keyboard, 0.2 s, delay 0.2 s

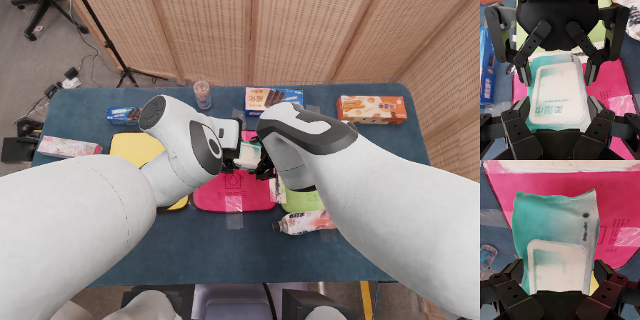R 42 718 273, -57 80 19, -6 18 -98, 85. L 0 685 271, 47 88 11, -8 17 -98, 70. Camera 838, 1 94 34, 100 -1 0

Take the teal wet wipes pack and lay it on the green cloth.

R> x1 L> a1 f1 x37
